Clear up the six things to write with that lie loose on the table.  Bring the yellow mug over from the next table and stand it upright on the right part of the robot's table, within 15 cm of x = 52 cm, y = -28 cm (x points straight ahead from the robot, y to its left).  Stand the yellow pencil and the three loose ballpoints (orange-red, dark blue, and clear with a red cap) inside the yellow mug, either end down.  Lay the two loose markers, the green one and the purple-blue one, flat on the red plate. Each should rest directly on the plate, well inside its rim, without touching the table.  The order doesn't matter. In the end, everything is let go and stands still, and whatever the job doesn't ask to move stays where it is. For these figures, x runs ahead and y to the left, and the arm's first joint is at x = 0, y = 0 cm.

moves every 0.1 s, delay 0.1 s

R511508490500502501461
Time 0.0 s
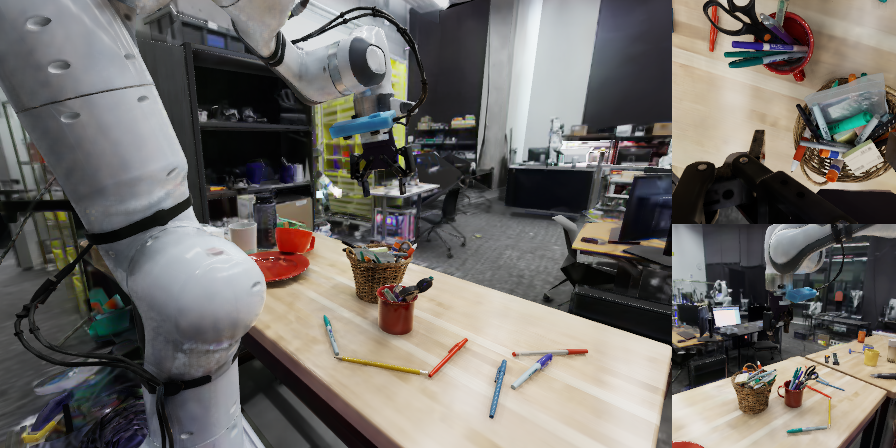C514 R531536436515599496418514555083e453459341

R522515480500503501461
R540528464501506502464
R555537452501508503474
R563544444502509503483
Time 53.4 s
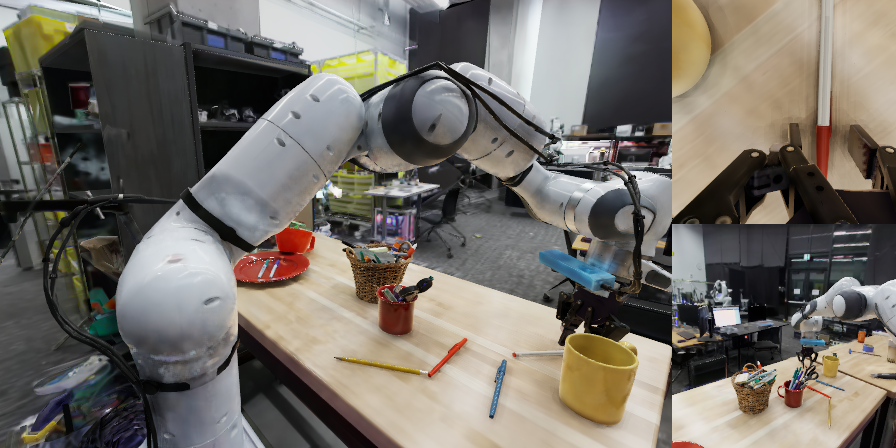C514 R618604392476597499494499600036e524499366

R499499499499500500466
R500499499499500500476
R500499498500500500486
R500499498500500500488
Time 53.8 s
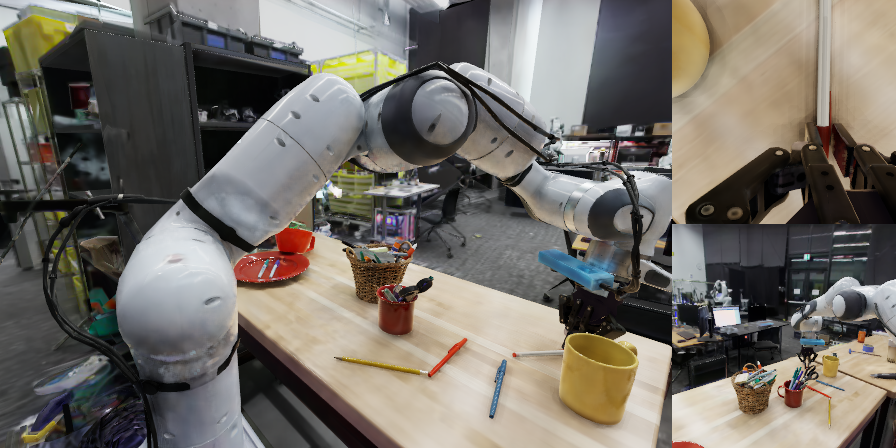C514 R618604393476597499495500600012e524499366

R500500499500500500488
R499500499500500500489
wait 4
R499483500
R499467499
R495449491500507496490
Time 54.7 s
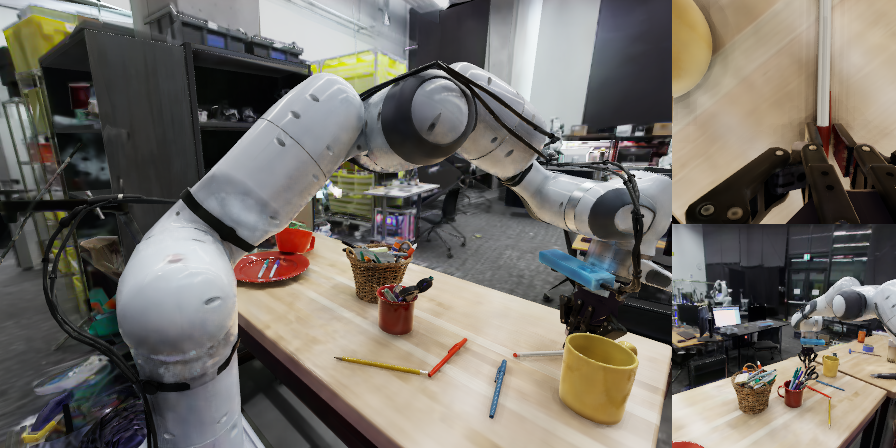C514 R618603392476597499495500600012e523498366

R490437482500513493490
R480432468498523487490
R473434459498530482490
R464437452495535479490
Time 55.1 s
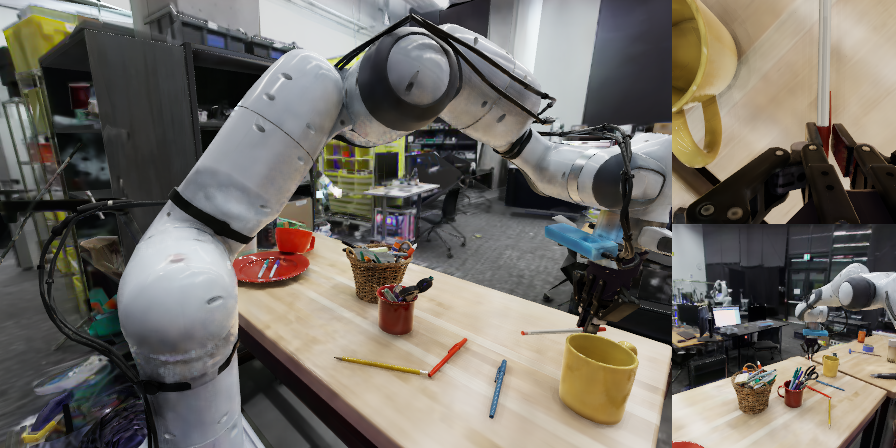C514 R620587387486599501510500599012e516487363

R458440450493537478490
R455441451491537478490
R456442453490537478490
R460446458489534480490
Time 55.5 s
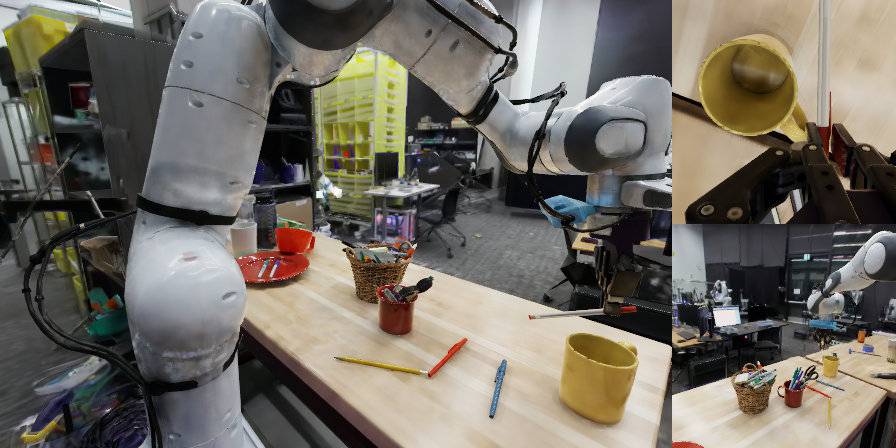C514 R613568371508599493547503588012e495469355

R466450462489531482490
R476461472491523486490
R485470479493517490490
R492481487496510494490
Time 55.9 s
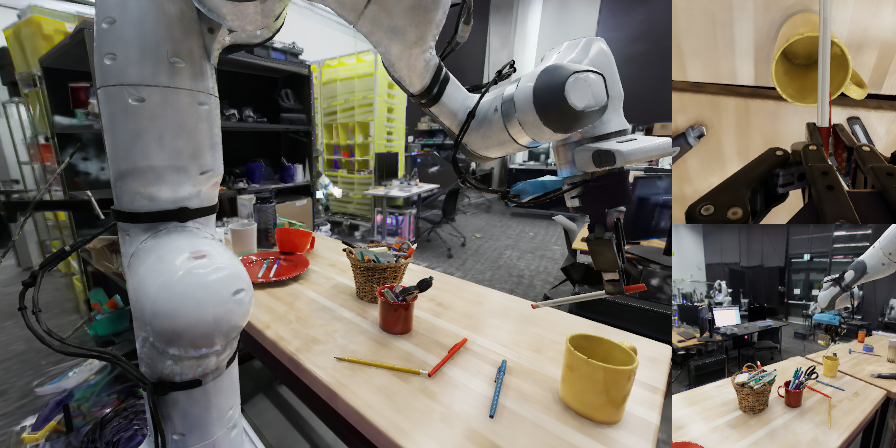C514 R604555360520595478572501570012e479461346

R497488491497506497490
R500491494497503499490
R502492495497502499490
R503491496497501499490
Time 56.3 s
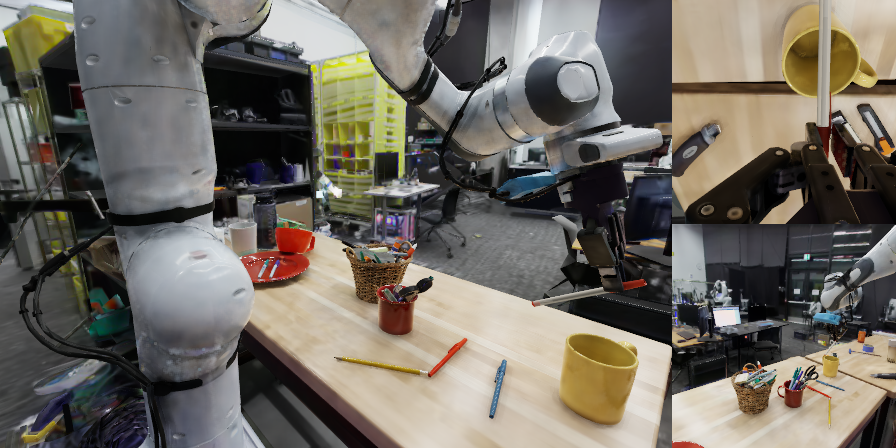C514 R602553358522595476576499565012e475460344

R503491496497501499490
R503491497
R502492498
R502494499
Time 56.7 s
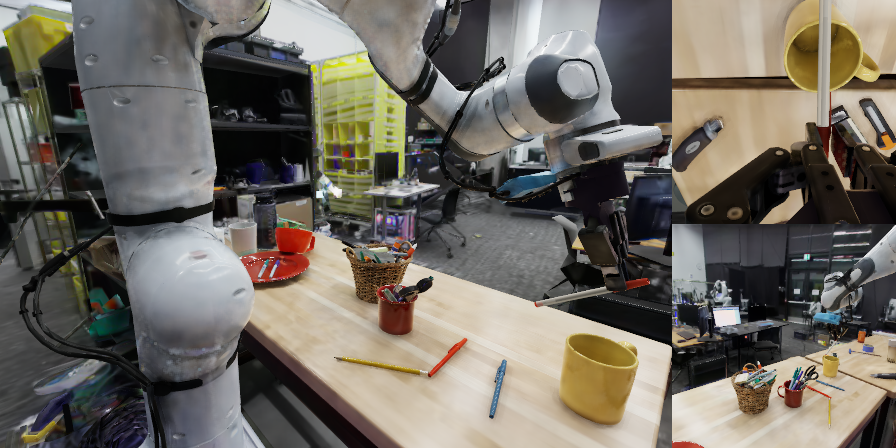C514 R602552357523594474576499564012e475460344

R502497500
R502499501
hold
R501501501
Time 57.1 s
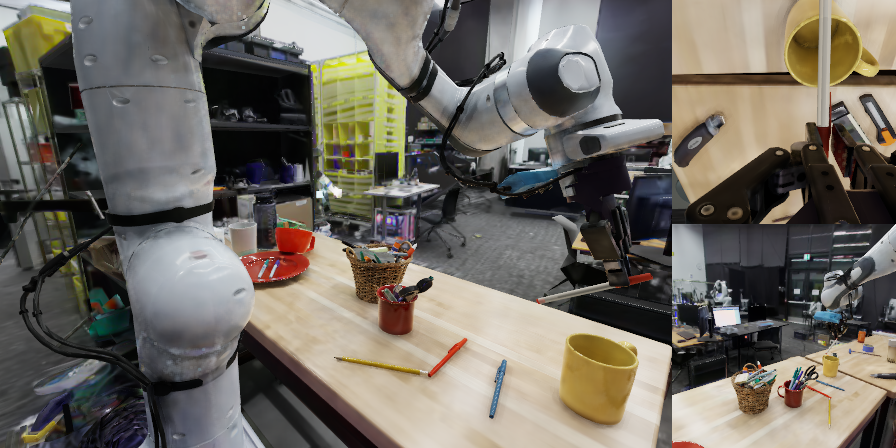C514 R602551357523594473577500564012e475460344

R501502500
R501502500
R502502500
R502502500
R502502500
R502501500
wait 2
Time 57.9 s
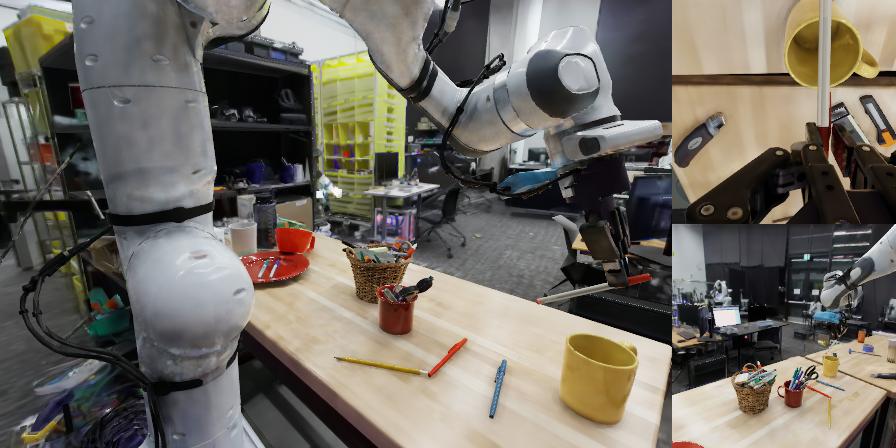C514 R602551357522594473577500564012e475460344

hold
hold
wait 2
R502498497496500496490
R505496494491500492490
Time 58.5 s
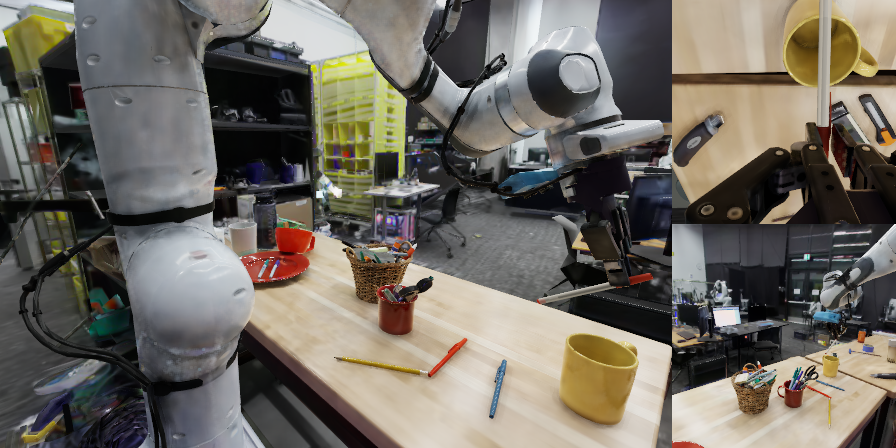C514 R603551357523593473577500564012e475460344

R509493491483500485490
R511492489478499480490
R507502493476498478490
R503511497476498478490
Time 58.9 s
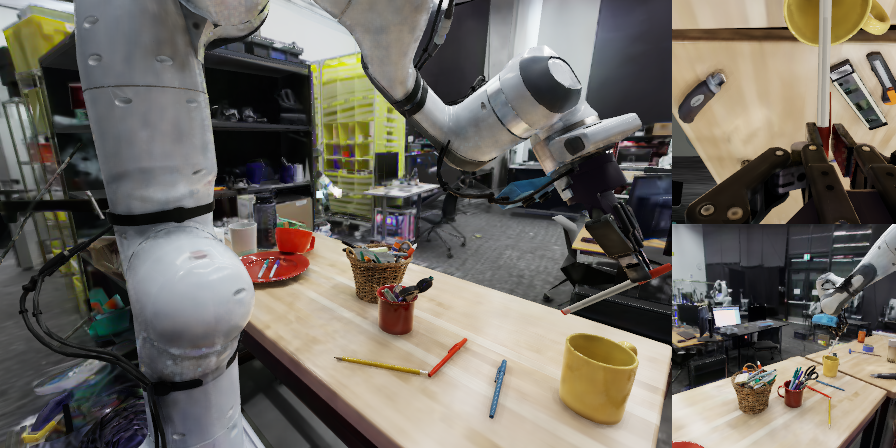C514 R607547353535582454578502563012e475460345

R495530504481498482490
R490545509485498485490
R487554510491498491490
R487556509494499495490
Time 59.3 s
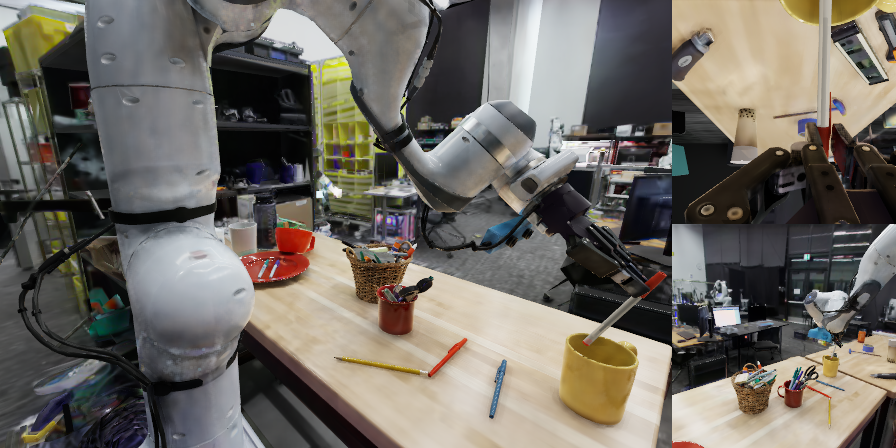C514 R607555354550562439577500564012e477461348

R490547507497499498490
R492537506
R494527505
R494522505
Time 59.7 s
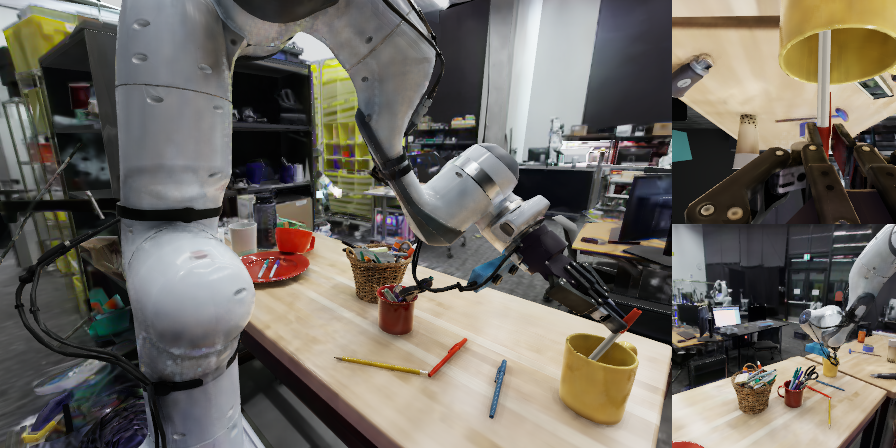C514 R605568356552557436578501563012e483463353

R494515504
R495510504502498501490
R495507504502497501490
R495505504502497501490
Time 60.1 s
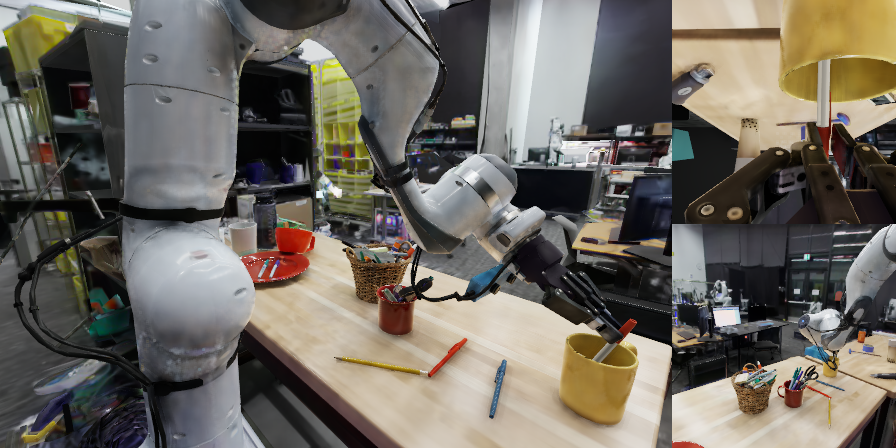C514 R605571356551556435578501562012e485464355

R495505503502497501490
R495505503502498501490
R495504501
R496502500
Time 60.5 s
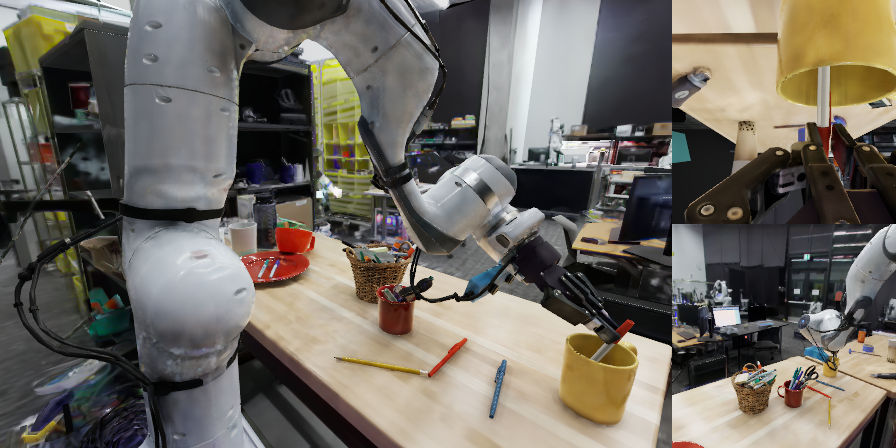C514 R605572357552557437577500564012e485464355

R497500499
R498498499
R498497499
R498497500
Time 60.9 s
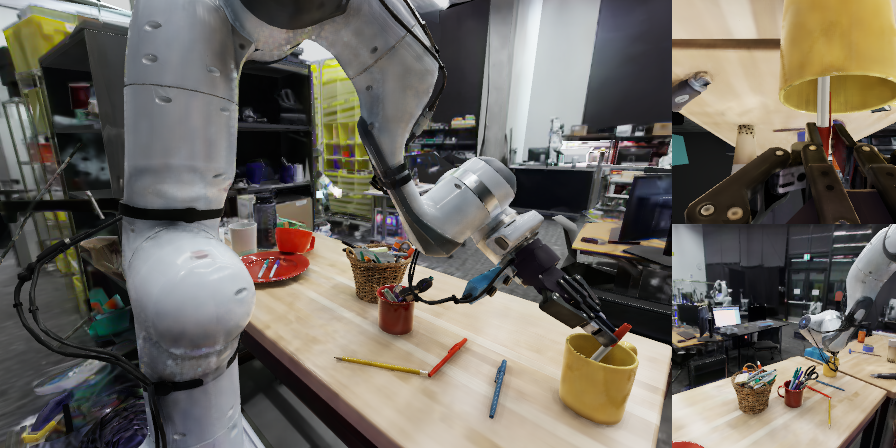C514 R604573357552558437577500564012e485464355

R499498500
hold
hold
hold
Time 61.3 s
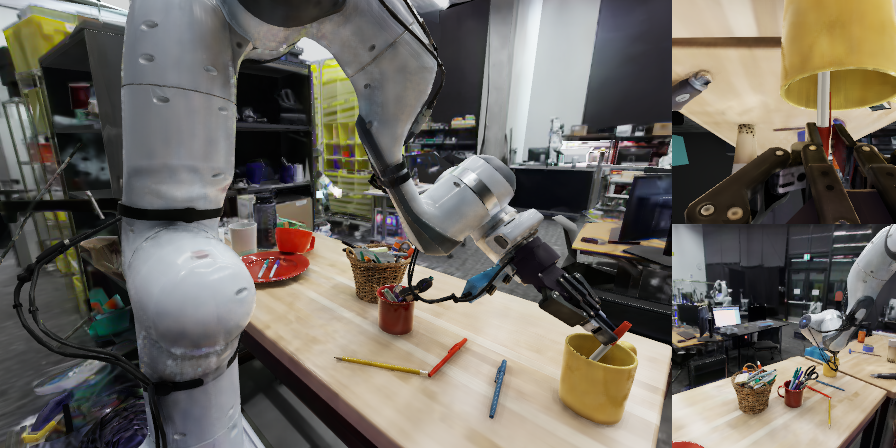C514 R604573357552558437577500564012e484464354

hold
R500500500500499500515
R500500500500500500515
R499500500500500500515
R500500500500500500506
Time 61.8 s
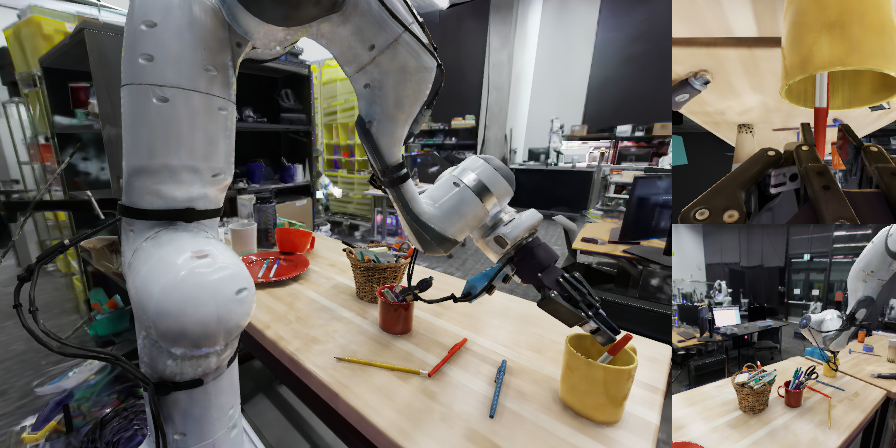C514 R604573357552558438577500564020e484464354

hold
hold
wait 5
R494489507
R488479515
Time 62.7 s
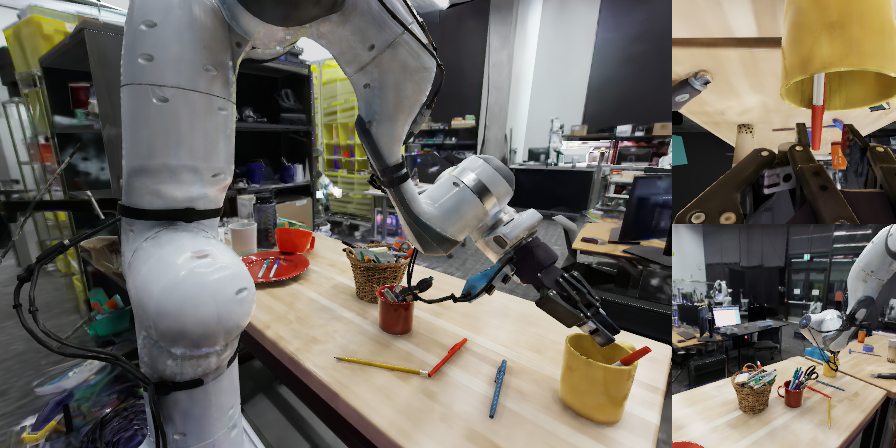C514 R604572357553558438577500564027e483464354

R481469523502496503518
R474463527504492506518
R474467522508484511515
R476474516511478516506
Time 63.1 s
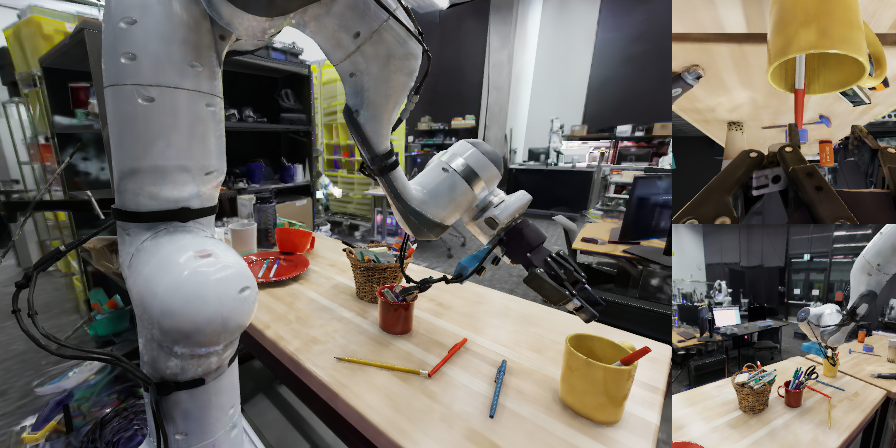C514 R601565364556560443573498569042e478462351

R480483511513473519500
R483488507513471521500
R486494507512470522500
R488498508510470522500
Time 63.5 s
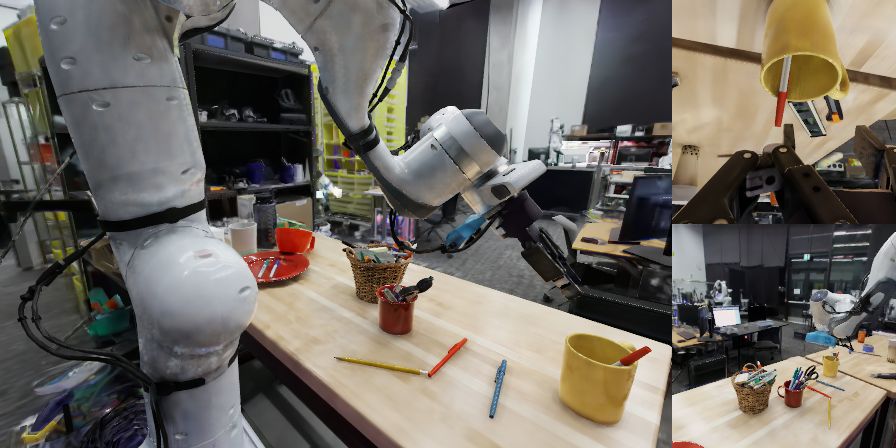C514 R596559369555576466553500585044e468459341

R490502511508470521500
R490506514507470521500
R491510516505470522500
R492512516504469523500
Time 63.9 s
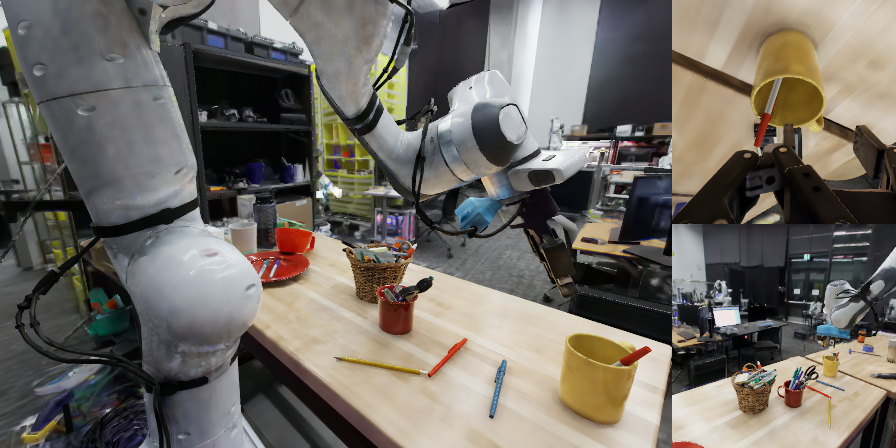C514 R593560371543590489526500597044e465459335

R494513515501468524500
R496514515499467525500
R499516516496467525500
R502518517494467525500
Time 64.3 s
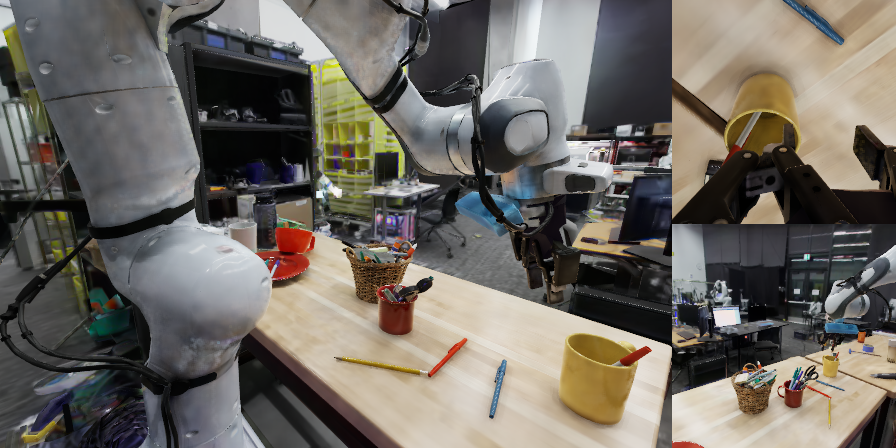C514 R587564374522598503495498600044e469459335

R504520518491466525500
R505521518490466525500
R506522518487466524500
R506523518486466524500
